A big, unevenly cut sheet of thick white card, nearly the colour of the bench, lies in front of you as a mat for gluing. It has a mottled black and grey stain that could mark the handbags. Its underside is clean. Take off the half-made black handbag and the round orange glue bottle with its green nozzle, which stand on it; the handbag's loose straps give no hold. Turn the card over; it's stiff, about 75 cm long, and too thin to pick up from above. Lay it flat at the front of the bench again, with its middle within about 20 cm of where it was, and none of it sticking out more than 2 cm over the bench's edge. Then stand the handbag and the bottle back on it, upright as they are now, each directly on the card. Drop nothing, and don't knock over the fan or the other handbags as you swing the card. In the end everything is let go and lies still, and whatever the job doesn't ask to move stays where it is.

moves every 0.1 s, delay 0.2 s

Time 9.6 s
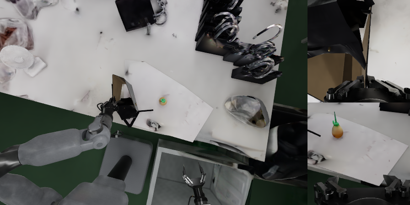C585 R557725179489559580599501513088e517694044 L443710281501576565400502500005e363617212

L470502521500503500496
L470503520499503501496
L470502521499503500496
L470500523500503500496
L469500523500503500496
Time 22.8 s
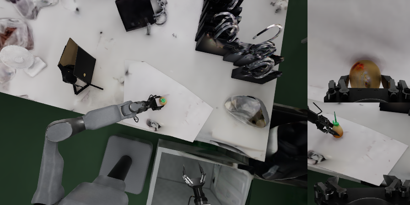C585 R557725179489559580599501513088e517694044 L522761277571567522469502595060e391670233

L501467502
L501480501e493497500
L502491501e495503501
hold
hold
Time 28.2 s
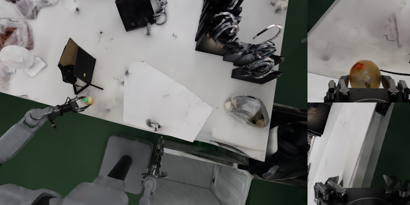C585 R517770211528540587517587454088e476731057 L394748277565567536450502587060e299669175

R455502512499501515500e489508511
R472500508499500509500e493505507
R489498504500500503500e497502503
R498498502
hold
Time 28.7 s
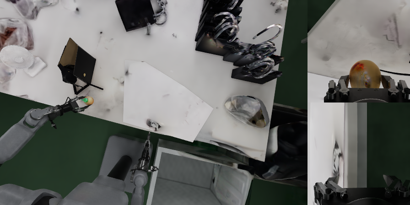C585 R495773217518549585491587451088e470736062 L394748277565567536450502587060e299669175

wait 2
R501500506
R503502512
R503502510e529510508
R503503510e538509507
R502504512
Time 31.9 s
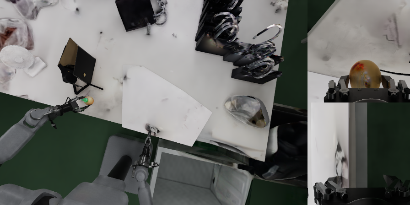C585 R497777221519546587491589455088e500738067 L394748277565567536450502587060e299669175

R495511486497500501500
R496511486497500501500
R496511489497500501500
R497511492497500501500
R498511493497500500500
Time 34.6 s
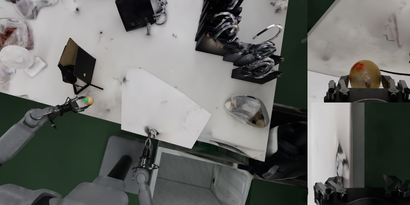C585 R496777218517546587492589455088e500735064 L394748277565567536450502587060e299669175

R498505496504500499500
R498499499510499498500
R498499499508499499500
R500496500509500499500
R501490503514501498500
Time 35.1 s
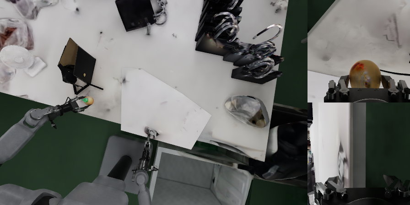C585 R495776217517538591494593463088e499732061 L394748277565567536450502587060e299669175

R500497501509501498500
R499498501509500498500
R499490503513500498500
R500497501509500499500
R500496502510500498500
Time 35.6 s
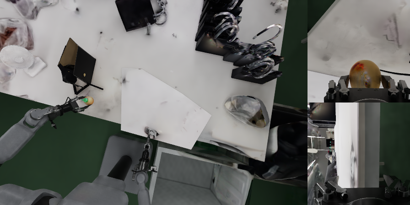C585 R496770218519517597498599484088e496732060 L394748277565567536450502587060e299669175

R500490504514500497500
R500496503509500498500e503506508
R499502501e507502504
R499501500
R499501500
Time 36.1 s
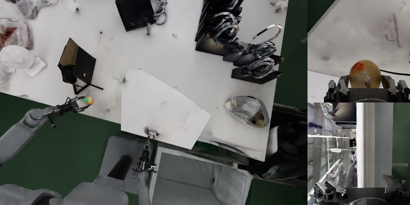C585 R496766219519498598501600501088e495735062 L394748277565567536450502587060e299669175

hold
hold
R499501500500500501460
R499501500500500501460
R499500500500500500460
R500500500500500500460
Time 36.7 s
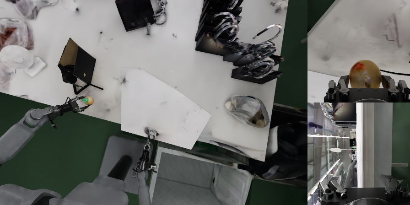C585 R496767219519498598501600501070e496735062 L394748277565567536450502587060e299669175

R500500500500500500460
R500500500500500500464
R500500500500500500479
R500500500500500500494
hold
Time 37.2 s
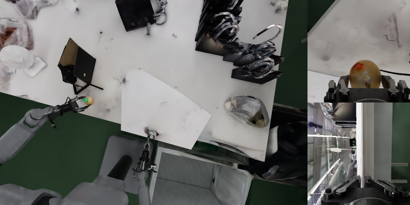C585 R496767219519498598501600501004e496735062 L394748277565567536450502587060e299669175

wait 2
R500494501501500500498
R501488502503500499498
R501483502504500499498
R501483502504500499498
R501487502503500499498
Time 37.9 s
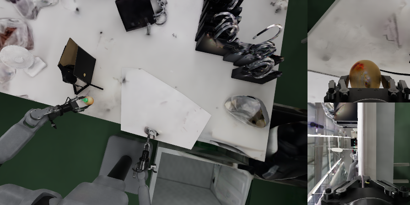C585 R496765220519497598501600503002e496735062 L394748277565567536450502587060e299669175

R501493501
R502494501
R502494501
R501494501
R501495501
R501496501
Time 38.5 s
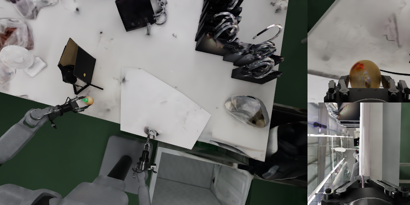C585 R496762220519495598501600505002e496735062 L394748277565567536450502587060e299669175

R501498500
hold
hold
hold
R502493506502500500498e501504505
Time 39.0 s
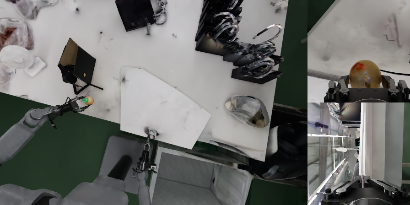C585 R496761220519494598502600506002e496735063 L394748277565567536450502587060e299669175

R509475523508500499498e503514518
R517449543516500497498e505527536
R524425557522500496498e508535553
R526407560526500495498e510536565
R527395556528500495498e512532573
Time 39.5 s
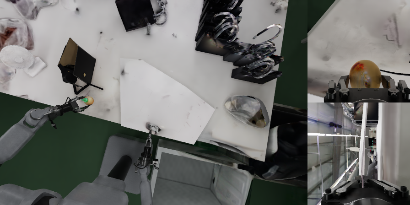C585 R500747232518479596504598521002e498741072 L394748277565567536450502587060e299669175

R524393546527500496498e512525574
R520400534524500496498e511516568
R515419522519500497498e509509555
R510451512512500499498e505504535
R504482506504500500498e501501514
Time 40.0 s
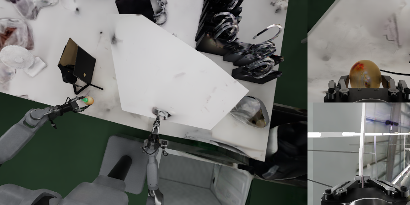C585 R511696253514437577512578562002e503754104 L394748277565567536450502587060e299669175

R501500503
R500503502
R500502501
R500502501
R500502501
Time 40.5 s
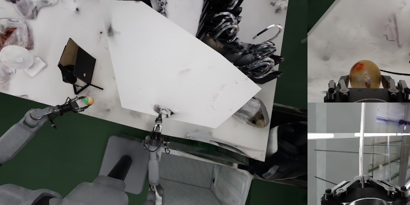C585 R513688255514432572512573567002e505755111 L394748277565567536450502587060e299669175

R500502501
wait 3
R500501500499505494498
R500501500498510488498
R500500500497517481498
R499499501496522476498e517495501
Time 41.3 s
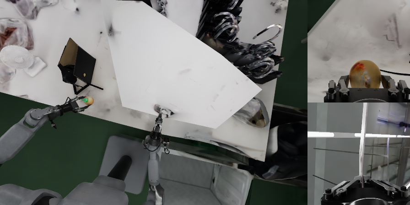C585 R513688255514432572520573565002e505755111 L394748277565567536450502587060e299669175

R499499501496523474498e515495501
R498498500496523474498
R499499500496523475498
R499498499496523475498
R500498499496523474498e483506500
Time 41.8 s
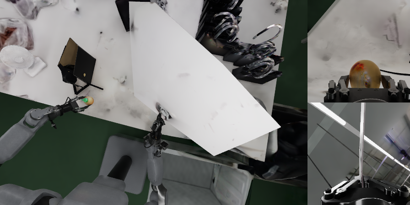C585 R512689256513432572572557541002e509753112 L394748277565567536450502587060e299669175

R500498499496523474498e478507500
R504500499496524476498
R504499499496523476498
R502499499497523475498
R502499499497524475498
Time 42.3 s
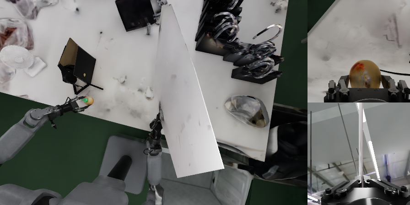C585 R511689257511433573599516500002e504755112 L394748277565567536450502587060e299669175

R503500499496524476498e505499500
R503500499496523476498e515496498
R499497498496522474498
R498496499497523474498
R500496498497523475498
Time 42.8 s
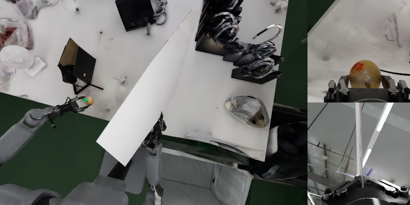C585 R512690257511434574586468459002e503755112 L394748277565567536450502587060e299669175

R502497498497523475498e516495500
R502497498497523475498e522494499
R497496499497522474498
R497497499497522474498
R499497498497523474498
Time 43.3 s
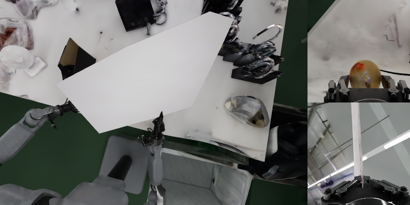C585 R513691258512435575538433436002e507754111 L394748277565567536450502587060e299669175

R499497498498519480498
R498497499498514485498
R498497499499506492498e510496501
R498496499e509497501
R497495499
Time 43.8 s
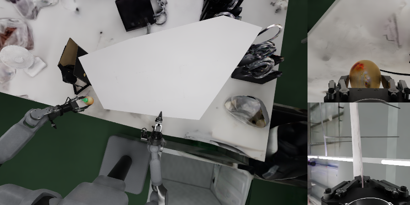C585 R514691257513435575490424436002e510753111 L394748277565567536450502587060e299669175

R497495498
R498496498
R498496499
R499498499
hold
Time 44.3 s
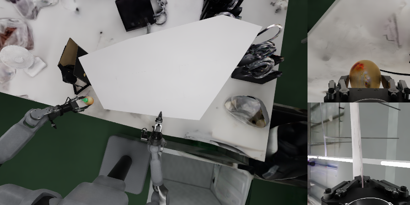C585 R514691257512435575489424436002e512752111 L394748277565567536450502587060e299669175

hold
R499509500497501500498e499500495
R497536499489502502498e497498479
R494571494478504504498e494495459
R491599483469505507498e491490443
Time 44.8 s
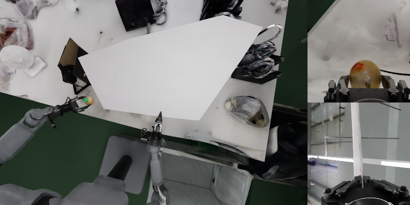C585 R514693257513437577488422438002e512752108 L394748277565567536450502587060e299669175

R488609468465505509498e490484436
R486607454465505509498e490478436
R487594446468505508498e491476443
R488573449475505507498e493477455
R492542465485503505498e496485473
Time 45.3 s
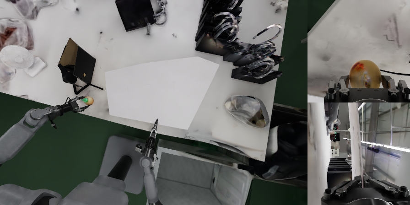C585 R509744243527491596497400491002e508746084 L394748277565567536450502587060e299669175

R495514485494501502498e498493488
R499502497
hold
hold
hold
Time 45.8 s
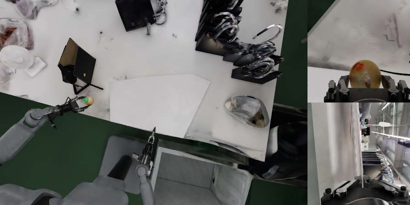C585 R507759231530510595503401510002e506740073 L394748277565567536450502587060e299669175

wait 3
R500500499500500500540
R500500499500500500540
R501502501494500502540e483503496
R501503503488500504532e481506499
R504498503486500505519
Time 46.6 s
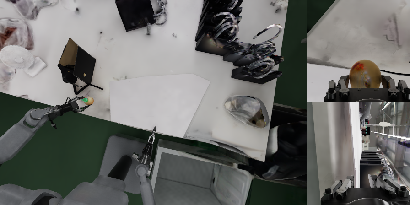C585 R506760231530512595503401512034e505740073 L394748277565567536450502587060e299669175

R503496505487500505510
R500496498493500503500e483505500
R498495491e472500488
R498502485
R499501487
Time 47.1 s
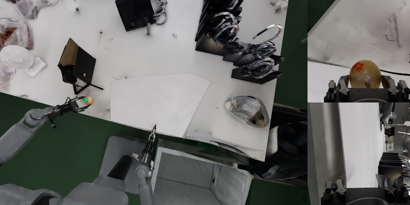C585 R506760232528532590509405530059e500743074 L394748277565567536450502587060e299669175

R498500489
R498500490e489494489
R499500492e488495491
R499500492
R500500492
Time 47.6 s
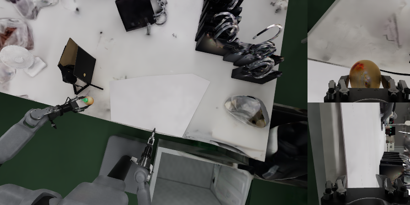C585 R505761226528532590510405531059e494740068 L394748277565567536450502587060e299669175

R499501493
R499501493
R499501494
R499501494
R499501494
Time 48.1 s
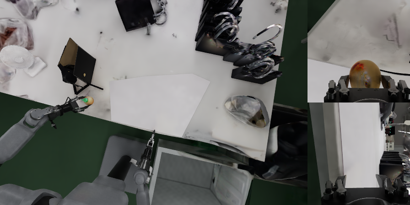C585 R504760223529532590510405530059e492738065 L394748277565567536450502587060e299669175

R499502494
R499502494
R499502494
R499501494
R499501494
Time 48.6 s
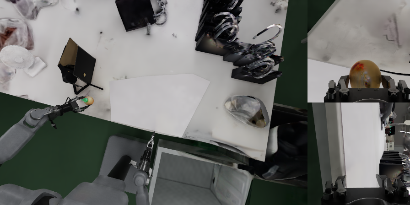C585 R504760221529532590510405530059e492736062 L394748277565567536450502587060e299669175

R499501494e494496494
R499502494e494496494
R500502496
R500502498
hold
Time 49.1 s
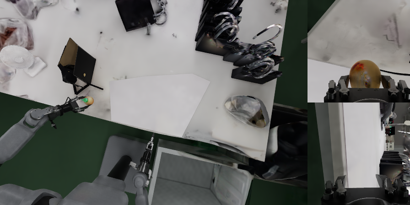C585 R503760218529532590510405530059e491734060 L394748277565567536450502587060e299669175

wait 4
L503500502e501500503
L513499507e505499513
L527499515501501501490e511497526
L542499521e518497539
L557500523501503501490e526497549
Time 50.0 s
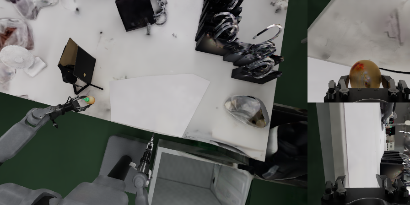C585 R503761218529532590510405531059e490734060 L398748279565567536450501587060e301669180

L571500522502504500490e534498556
L582502519502504500490e543499559
L592503513501504500490e552501559
L601505504501505500490e560503558
L605506494500505500490e566505552
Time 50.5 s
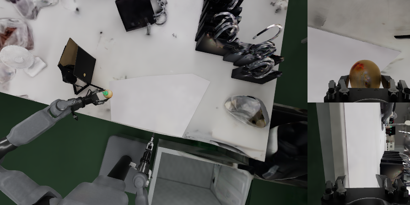C585 R503761218529532590510405531059e490734060 L432748289566566535454499589060e318668204

L605507484499505500490e570507545
L603507475499504500490e572509537
L597508468499504500490e571510529
L588508461499504500490e566510520
L575506462499503500490e559509513
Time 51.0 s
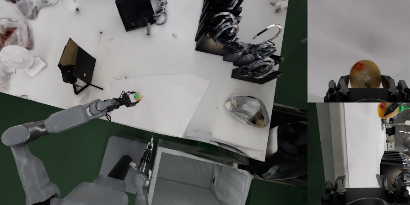C585 R503761218529532590510405531059e490734060 L484751282569566530461500592060e351671227

L560505464498503500490e549507508
L543504473e536506504
L524502485e521504502
L509501495e508502500
hold
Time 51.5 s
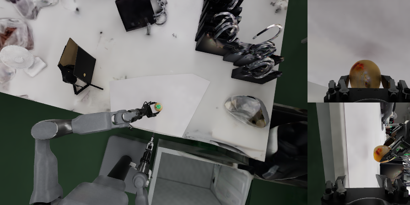C585 R503761218529532590510405531059e490734060 L515754265570567525466502594060e376674233

L500500502
hold
hold
L500506501
L500511501
L500513500
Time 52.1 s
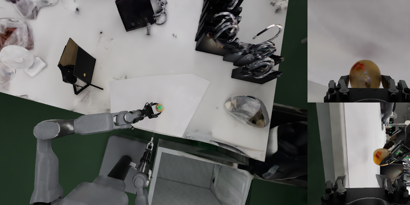C585 R503761218529532590510405531059e490734060 L516754265570567525465502594060e378675233

L499511500
L500508500e504496500
L500507500e504495500
L500506500
L499506501
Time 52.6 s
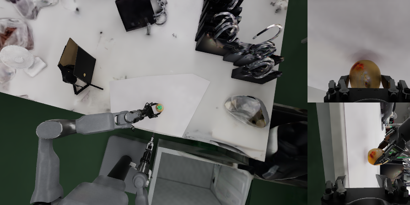C585 R503761218529532590510405531059e490734060 L516759265570567525465502594060e379677233

L500507500
L500505499
L500502499
hold
hold
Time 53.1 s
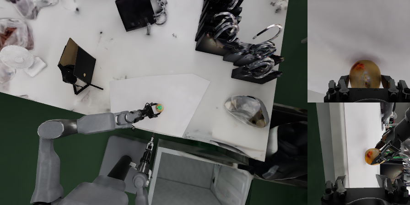C585 R503761218529532590510405531059e490734060 L516762265570567525465502594060e380677233

L500500500500501500529
L500500500500501500529
L491493498500500500523
L483486494500500500506
L477472491
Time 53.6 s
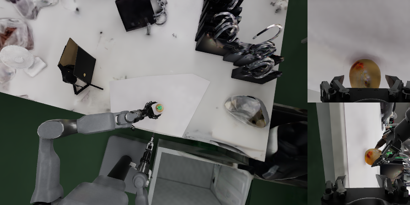C585 R503761218529532590510405531059e490734060 L516761264570567524466502594084e378676233

L475462488e470472497
L479453489e471468495
L482451490
L485449491
L486447493
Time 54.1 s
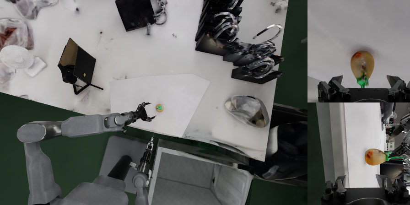C585 R503761218529532590510405531059e490734060 L505745261570567525465502594087e366665232

L486447493
L486447493
L488451494
L489456495e487468487
L494475496e494477491
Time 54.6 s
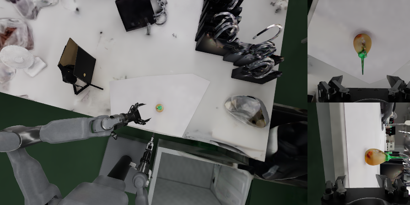C585 R503761218529532590510405531059e490734060 L497720258570567524465502594087e356653227

L497491499
L498503498
L499502498
L499502498
L499502498
